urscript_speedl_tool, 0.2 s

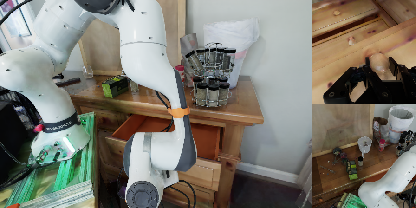R -63 531 452, -2 63 78, -81 -46 36, 42. Camera 347, -4 46 89, 100 9 0

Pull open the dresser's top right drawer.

speedl(in_tool([-0.005, -0.002, 0.003, 0.00, 0.00, 0.00]), a=5)
rq_move(232)
